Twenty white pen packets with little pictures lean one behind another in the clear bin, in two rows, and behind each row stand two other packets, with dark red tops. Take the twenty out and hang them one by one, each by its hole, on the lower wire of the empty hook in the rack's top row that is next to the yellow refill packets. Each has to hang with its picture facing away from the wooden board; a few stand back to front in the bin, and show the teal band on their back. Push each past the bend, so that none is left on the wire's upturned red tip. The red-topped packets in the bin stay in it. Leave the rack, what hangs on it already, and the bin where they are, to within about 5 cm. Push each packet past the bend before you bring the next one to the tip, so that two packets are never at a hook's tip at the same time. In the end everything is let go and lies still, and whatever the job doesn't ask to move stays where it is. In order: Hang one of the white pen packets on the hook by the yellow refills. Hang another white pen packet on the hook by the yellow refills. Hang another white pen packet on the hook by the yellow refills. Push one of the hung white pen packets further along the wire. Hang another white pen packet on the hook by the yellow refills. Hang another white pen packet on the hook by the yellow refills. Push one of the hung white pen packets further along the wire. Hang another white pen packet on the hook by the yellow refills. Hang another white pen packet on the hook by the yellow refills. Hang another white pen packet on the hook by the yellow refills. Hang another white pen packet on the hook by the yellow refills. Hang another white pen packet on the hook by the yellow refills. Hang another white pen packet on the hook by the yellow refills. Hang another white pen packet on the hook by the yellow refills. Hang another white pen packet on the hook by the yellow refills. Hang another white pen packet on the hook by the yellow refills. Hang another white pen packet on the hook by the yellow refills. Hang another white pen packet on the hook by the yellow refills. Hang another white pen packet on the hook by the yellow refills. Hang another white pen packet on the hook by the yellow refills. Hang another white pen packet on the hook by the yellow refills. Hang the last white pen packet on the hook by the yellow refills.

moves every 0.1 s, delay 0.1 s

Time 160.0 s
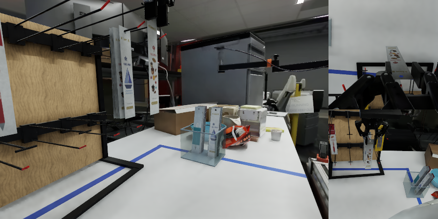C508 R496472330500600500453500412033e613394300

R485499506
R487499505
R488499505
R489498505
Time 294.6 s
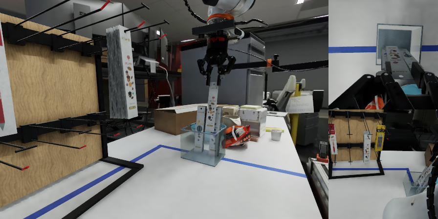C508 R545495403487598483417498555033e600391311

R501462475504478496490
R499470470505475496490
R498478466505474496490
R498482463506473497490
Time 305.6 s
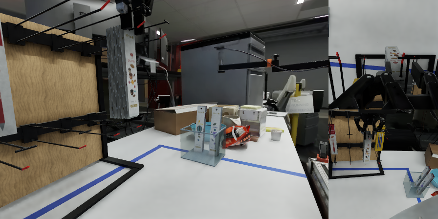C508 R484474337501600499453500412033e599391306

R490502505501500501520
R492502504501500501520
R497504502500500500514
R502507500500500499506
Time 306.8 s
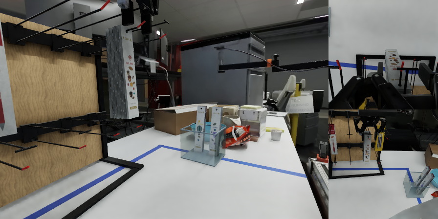C508 R490473334500600502455501411053e606392303

R557501478497512499500
R558505485497517499500
R559508492497520499500
R553509496497519499500
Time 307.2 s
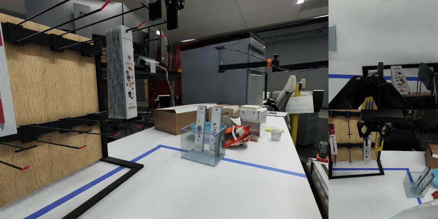C508 R504474332501600502444502417053e617395298

R551511504496521499500
R548513510496522499500
R543513510495520499500
R541515514495521500500
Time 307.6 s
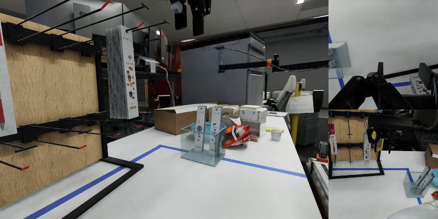C508 R515477337503600501430502429053e625399294

R540516518495522500500
R536514516496520500500
R534515521496520499500
R531516524497521499500
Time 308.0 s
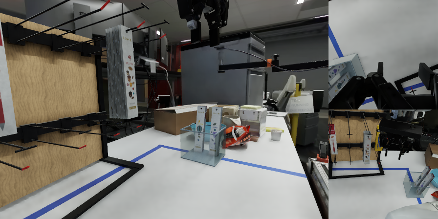C508 R523480344503600497419501441053e627400290

R527515523497520499500
R523516528497520500500
R519517532498521500500
R514516531498519500500
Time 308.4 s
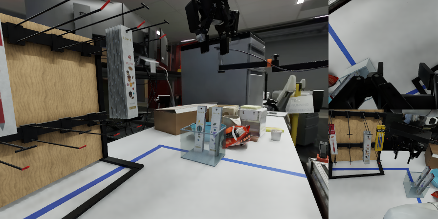C508 R531484354503600494409500459053e625400288

R511518534498520499500
R508519536497522499500
R506516533497520499500
R503515537497520499500
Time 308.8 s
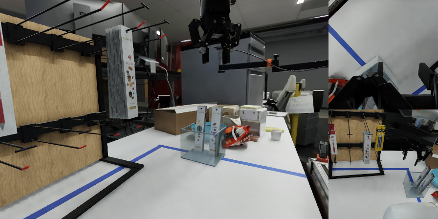C508 R534489364501600492403499477053e620398290

R500514540497521499500
R498512537497520499500
R496512539497521499500
R494513541496522499500
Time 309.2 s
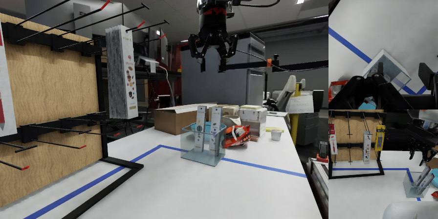C508 R535492376500600490400500495053e612394296

R493511537496520500500
R492512538496521500500
R490512540495522501500
R490511535496520501500
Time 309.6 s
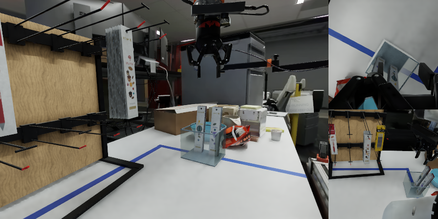C508 R535496388499599489401500513053e604392304

R490514537495521501500
R490518538495523502500
R490517533496521502500
R492523532496521502500
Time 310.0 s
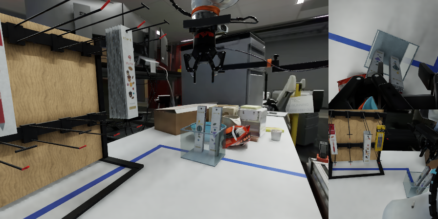C508 R534500400496599488405500531053e596391312

R493526529496521502500
R494527526496521502500
R495526520496518501500
R496523514497514501500
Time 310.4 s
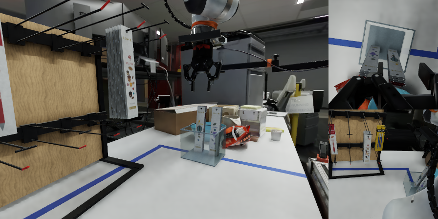C508 R534508408493599487412500547053e589392320

R495520508497511501500
R495516505498510502500
R496512503498509502500
R497509502498508502500
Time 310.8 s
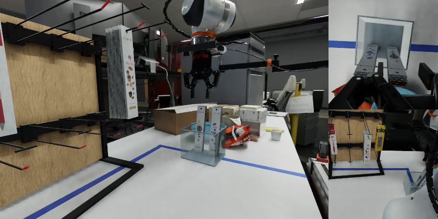C508 R533514411492599486415501552053e586393325

R497508501498507502500
R497507501498507502500
R497508501498507502500
R497506500498506502500
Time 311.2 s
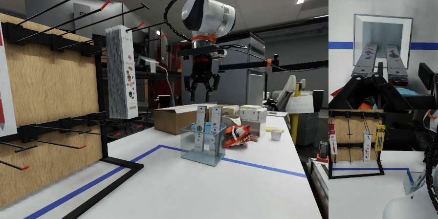C508 R534517412491599486417500555053e584394326

R497504499498506501500
R496501498499505501500
R496499498499504502500
R496498498499504502500
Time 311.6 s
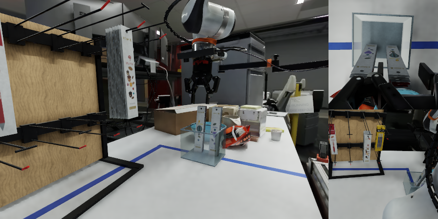C508 R534518413491599486418501557053e584394327

R496499497499504502500
R497499497499503501500
R497499497
R498499498
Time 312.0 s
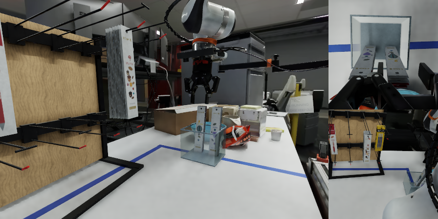C508 R533518413490598486419500559053e584394327

R498499498
R499499498
hold
hold
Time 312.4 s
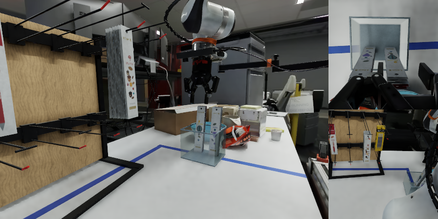C508 R533518412489598486419500559053e584394327

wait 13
R502505498
R502510498
R503513498
R502512499
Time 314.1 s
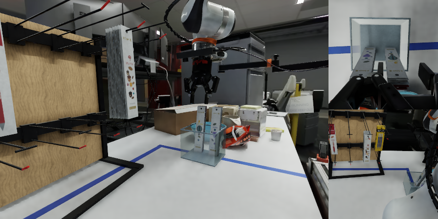C508 R533519411490598485419501559053e584394327

R502513502
R501513505
R502515507
R502517509
